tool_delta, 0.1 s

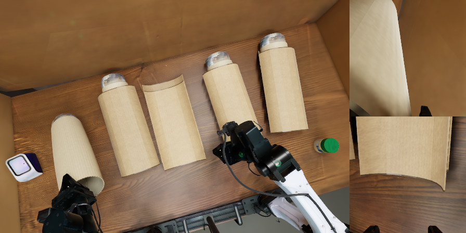R 159 799 3, -52 86 3, 84 50 23, 30. L -311 657 -81, -54 54 64, -37 -84 39, 7. Camera 1034, 0 99 16, 100 0 0

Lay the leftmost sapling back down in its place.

R500500500500500500501 L495498528493498504493
